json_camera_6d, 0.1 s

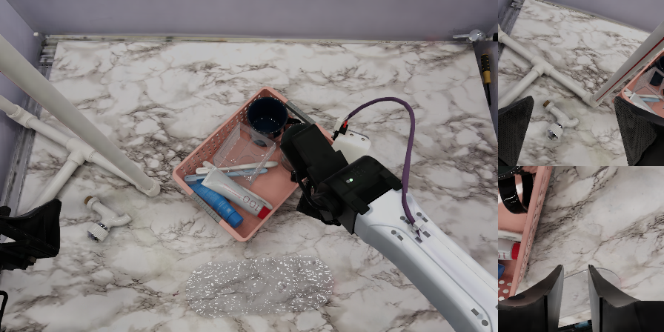R 132 74 658, 14 1 99, 93 33 -14, 26. L -324 63 497, 0 -84 54, 96 -15 -23, 86. Camera 756, 0 -34 -94
{"right": {"position": [0.132, 0.074, 0.658], "rotation": [0.331, -0.943, -0.041, 0.933, 0.334, -0.137], "gripper": 0.026}, "left": {"position": [-0.324, 0.063, 0.497], "rotation": [-0.273, -0.520, -0.809, 0.962, -0.147, -0.230], "gripper": 0.086}}

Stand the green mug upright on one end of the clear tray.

{"right": {"position": [0.117, 0.045, 0.665], "rotation": [0.086, -0.996, -0.021, 0.995, 0.087, -0.048], "gripper": 0.025}, "left": {"position": [-0.332, 0.057, 0.494], "rotation": [-0.273, -0.496, -0.824, 0.961, -0.170, -0.216], "gripper": 0.086}}
